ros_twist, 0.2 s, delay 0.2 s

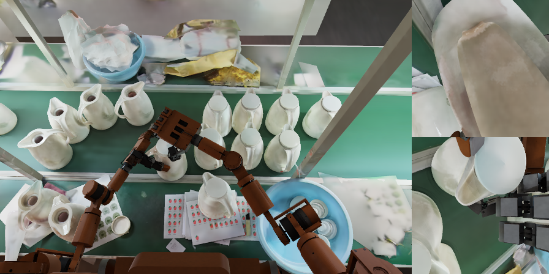R 539 117 221, -2 -9 -100, -99 -12 4, 48, tips -129 -47 137, -173 -124 124, -119 -129 129, -97 -155 116. L 519 141 126, -49 -76 -43, 76 -13 -63, 89, tips -127 33 146, -189 154 114, -162 182 115, -131 203 103. Camera 27 -47 1271, 47 2 -88, 1 -100 -2

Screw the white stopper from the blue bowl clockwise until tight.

right_twist: {linear: {x: -0.012, y: 0.002, z: -0.006}, angular: {x: -0.01, y: 0.04, z: -0.38}}
right_gripper: {position: 0.046}
right_thumb: {thumb_x: 0.000, thumb_y: 0.000, thumb_z: 0.000}
right_index: {index_x: -0.001, index_y: 0.001, index_z: -0.007}
right_middle: {middle_x: 0.000, middle_y: 0.000, middle_z: 0.000}
right_ring: {ring_x: 0.000, ring_y: 0.000, ring_z: 0.000}
left_twist: {linear: {x: 0.010, y: 0.004, z: 0.004}, angular: {x: 0.03, y: -0.03, z: 0.00}}
left_gripper: {position: 0.087}
left_thumb: {thumb_x: 0.000, thumb_y: 0.000, thumb_z: 0.000}
left_index: {index_x: 0.000, index_y: 0.000, index_z: 0.000}
left_middle: {middle_x: 0.000, middle_y: 0.000, middle_z: 0.000}
left_ring: {ring_x: 0.000, ring_y: 0.000, ring_z: 0.000}
